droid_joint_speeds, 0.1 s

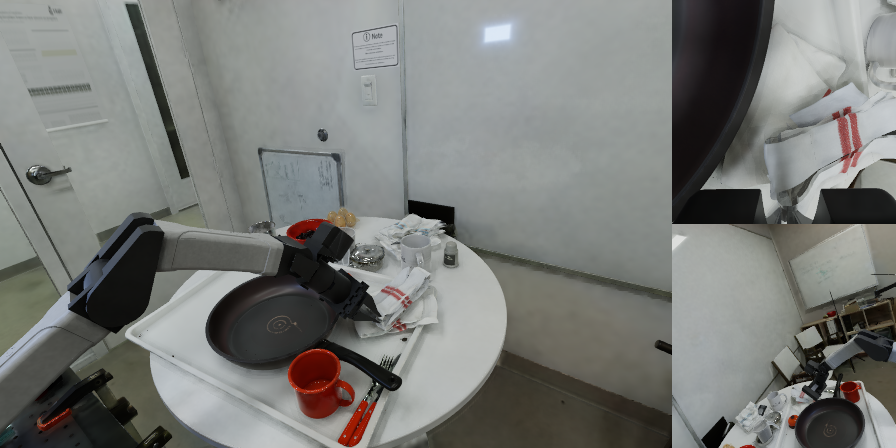R joints -17 153 124 -24 3 -85, 599 -236 69, 56 -22 -80, 73 -31 60, 8. Camera 138 -528 550, 71 56 -43, 57 -81 -12

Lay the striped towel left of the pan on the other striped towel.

[0.00, 0.00, -0.01, 0.00, 0.00, 0.00, 1.00]
